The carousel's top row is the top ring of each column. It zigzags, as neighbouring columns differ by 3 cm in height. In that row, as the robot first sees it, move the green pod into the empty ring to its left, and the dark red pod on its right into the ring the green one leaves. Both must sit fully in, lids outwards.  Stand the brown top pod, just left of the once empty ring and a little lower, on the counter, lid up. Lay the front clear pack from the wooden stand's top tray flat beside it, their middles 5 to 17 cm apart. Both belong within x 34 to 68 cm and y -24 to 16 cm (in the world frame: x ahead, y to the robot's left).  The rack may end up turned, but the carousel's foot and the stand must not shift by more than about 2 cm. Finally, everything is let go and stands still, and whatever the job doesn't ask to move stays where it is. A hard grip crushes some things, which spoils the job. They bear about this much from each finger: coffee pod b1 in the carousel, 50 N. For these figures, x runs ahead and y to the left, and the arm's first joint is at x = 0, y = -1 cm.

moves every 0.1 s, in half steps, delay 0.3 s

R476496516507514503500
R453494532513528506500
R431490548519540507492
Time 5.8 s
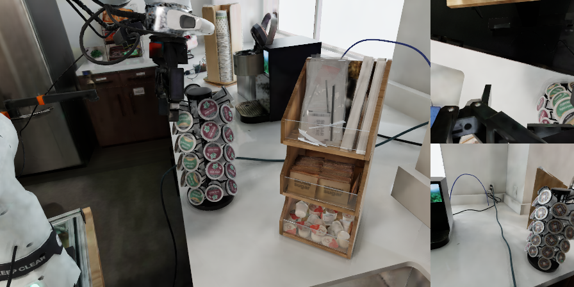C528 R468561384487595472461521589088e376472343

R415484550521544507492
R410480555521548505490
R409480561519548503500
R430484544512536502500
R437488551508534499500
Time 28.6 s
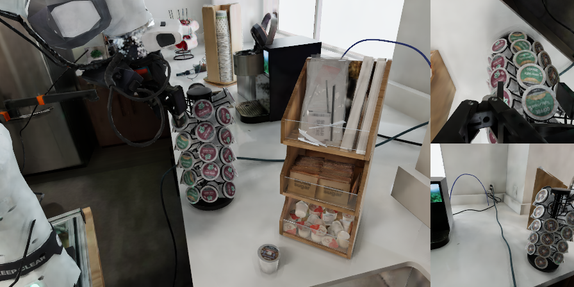C528 R469565395517596524425496567063e356486319

R481500509506482487500
R483500507506482489500
R484502503505486491500
R488506500503492493500
R491506497501494496500
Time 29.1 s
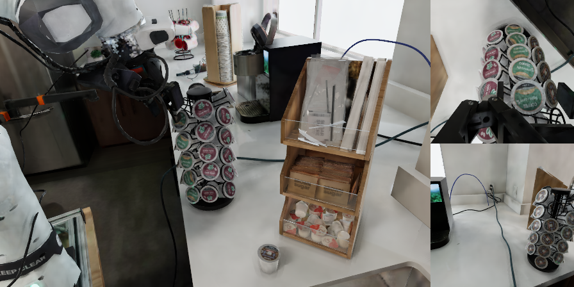C528 R467563397520594529419499559063e354489315

R493508497
R493508495
R495508495
R495508495
R497504496
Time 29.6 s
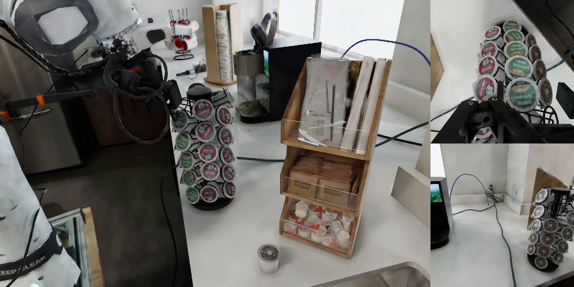C528 R466563398520593531417500556063e353491312

hold
hold
hold
hold
hold
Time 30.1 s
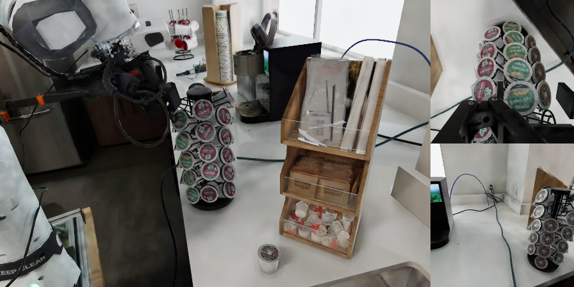C528 R465564398521593531416500555063e353492311

hold
R510512513
R518520521500502500500
R523528529
R520528525
R518528525497504505500
R518524523499504504500
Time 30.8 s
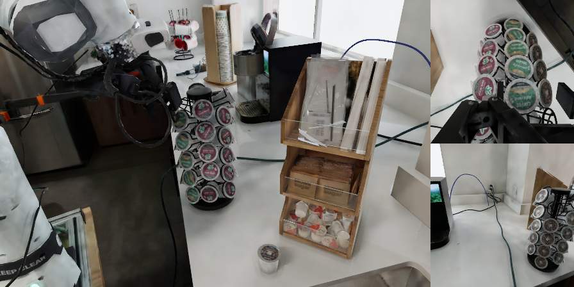C528 R466564399523592532416502555063e353492311

R516520522499504504500
R514516522499504504500
R511512520499504504500
R511510520499504504500
R513510520499504504500
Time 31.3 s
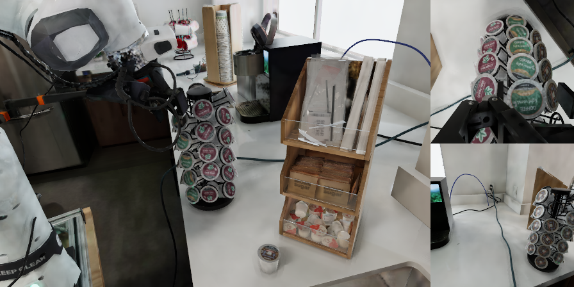C528 R469569402523592531416502554063e358487314

R511508520501504504500
R511504516501504504500
R508502515501504506500
R506498513501504506500
R506498511501504506500
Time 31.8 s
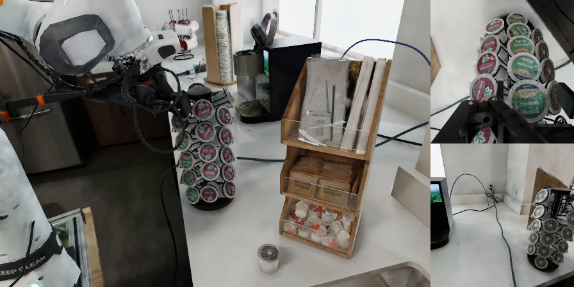C528 R470571404523592531416503554063e361485315

R504498512501504506500
R504498510501504504500
R501500508
R501500504
hold
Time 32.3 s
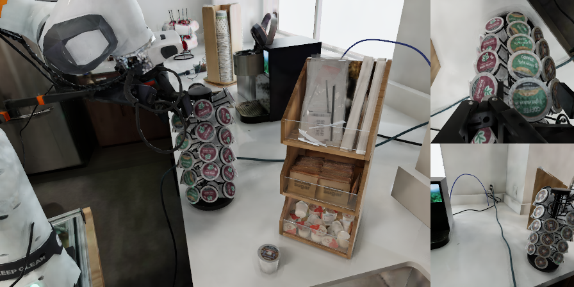C528 R470571405522592531417502555063e363484316

hold
hold
hold
hold
R499500496
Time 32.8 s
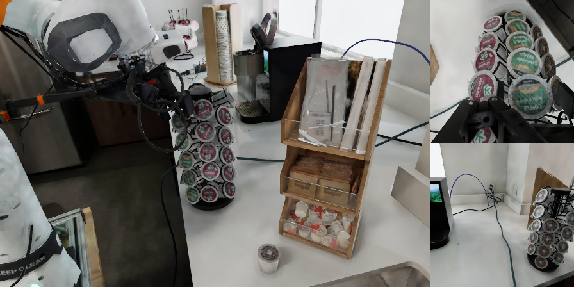C528 R471571405521593531417500556063e364482317

R499500496
R499500496
R499500496
R499500496
R499500496
R499500496
hold
hold
hold
hold
hold
R496502499
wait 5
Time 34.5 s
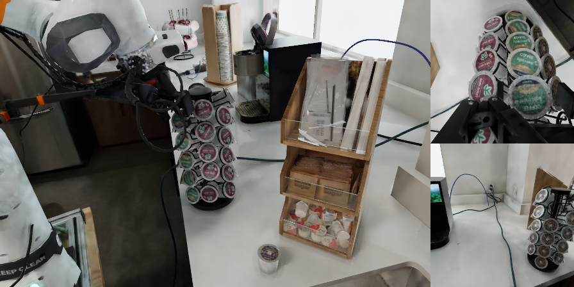C528 R471571405522593531417501556063e364483317

hold
R500500500500500500478
R500500500500500500478
R500500500500500500482
R500500500500500500492
R500500500500500500492
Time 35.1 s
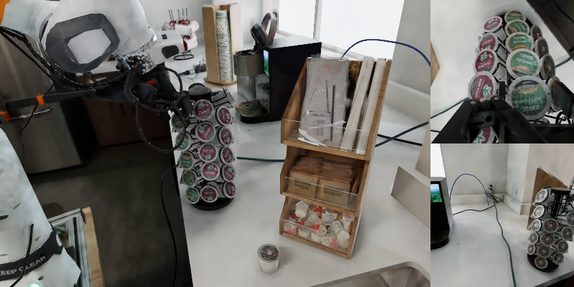C528 R471571405522593531417501556054e363483317

R500500500500500500492
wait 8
R495494493
R490488487
R482478477
R475470470
R467464461
R462462453
R459460446
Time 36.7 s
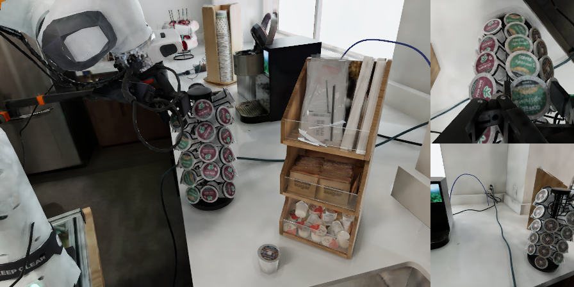C528 R469570404521593531417500556049e361485316

R456458442
R458464464492510501490
R459470486487522504490
R463478508481534509490
R467480524480542511490
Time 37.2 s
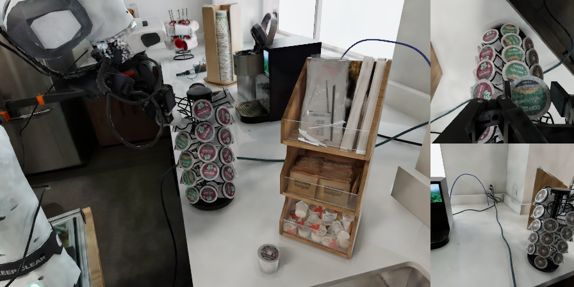C528 R462563396520593531418499557049e350494311

R471478533482546513490
R474476539486548514490
R479478546490550512490
R482482552495550509490
R487484557499550504490
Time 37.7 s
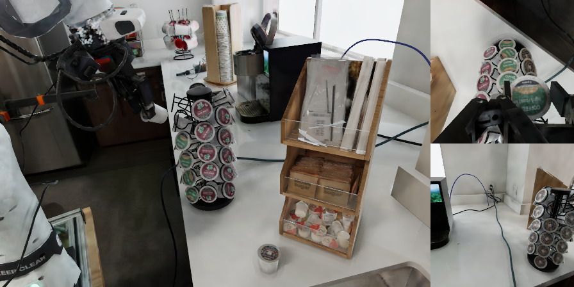C528 R454559397522596517432502573049e343498314

R491488558502550500490
R495488558505550491490
R501490557506546487490
R507490545506534487490
R511492543508530485490
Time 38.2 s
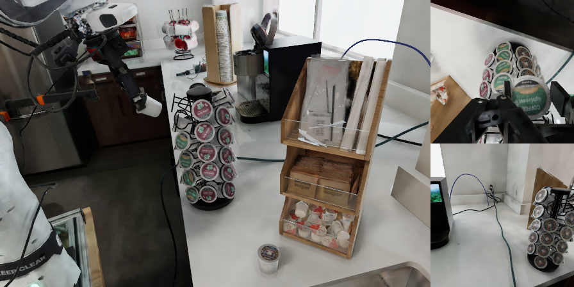C528 R449557405524597509457503590049e342495321

R515492540510526484490
R515492540509526482490
R513492532508518487490
R511490531508516487490
R511490531510516484490
